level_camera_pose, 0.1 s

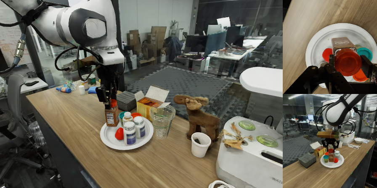R -123 282 483, -1 100 -2, 25 2 97, 44. Camera 423, -1 45 89, 100 2 0
R469570371499600498525502597044

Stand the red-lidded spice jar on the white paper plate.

R470578371499600500525500597004
